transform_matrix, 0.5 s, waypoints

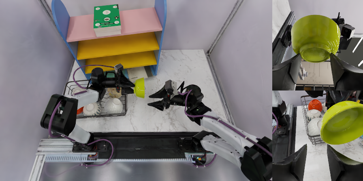R 187 -42 238, 14 99 -2, 99 -14 -2, 40. L 261 53 240, 2 -100 -1, 1 -1 100, 58. Camera -109 14 859, 50 3 -87, 0 -100 -3
right matrix: 0.027 0.989 0.143 0.187 0.020 -0.144 0.989 -0.042 0.999 -0.023 -0.024 0.238; gripper: 0.040
left matrix: 1.000 0.006 0.020 0.261 0.020 -0.013 -1.000 0.053 -0.005 1.000 -0.014 0.240; gripper: 0.058

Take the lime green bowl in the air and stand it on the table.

right matrix: 0.012 0.987 0.162 0.196 0.000 -0.162 0.987 -0.012 1.000 -0.011 -0.002 0.247
left matrix: 1.000 0.008 0.023 0.261 0.023 -0.014 -1.000 0.052 -0.008 1.000 -0.015 0.240; gripper: 0.040
